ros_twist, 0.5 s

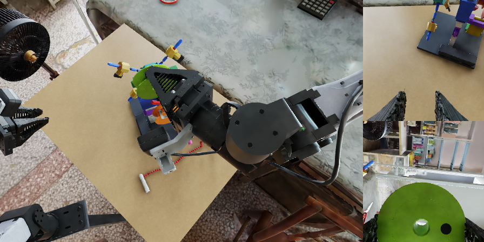R 115 -2 386, 86 51 -5, 0 9 100, 65. L 210 270 240, 34 -72 -61, -90 -43 0, 29. Camera -83 15 709, 36 -10 -93, -32 -95 -2

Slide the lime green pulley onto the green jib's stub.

right_twist: {linear: {x: -0.076, y: -0.031, z: -0.115}, angular: {x: 0.13, y: 0.01, z: 0.15}}
right_gripper: {position: 0.059}
left_twist: {linear: {x: 0.000, y: 0.000, z: 0.000}, angular: {x: 0.00, y: 0.00, z: 0.00}}
left_gripper: {position: 0.029}
